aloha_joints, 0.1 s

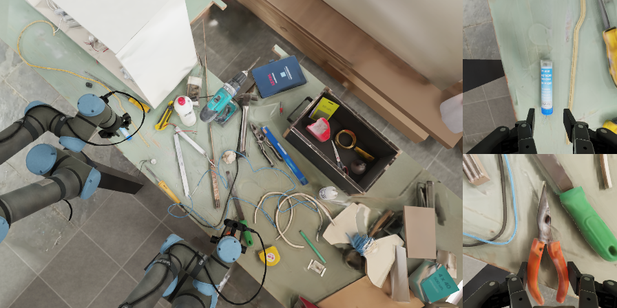R joints -82 -68 -157 -47 90 -16, 228 -406 22, -1 0 -100, 41 -91 0, 57. L joints -76 -64 -149 -59 89 -66, 264 230 74, 0 0 -100, 98 -18 0, 42. Camera 324 -338 1374, 13 12 -98, 68 -74 0
[-1.327, -1.120, -2.599, -1.022, 1.557, -1.154, 0.48, -1.428, -1.189, -2.739, -0.815, 1.578, -0.282, 0.65]

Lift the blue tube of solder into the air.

[-1.327, -1.120, -2.599, -1.022, 1.557, -1.154, 0.48, -1.427, -1.112, -2.705, -0.923, 1.578, -0.281, 0.20]
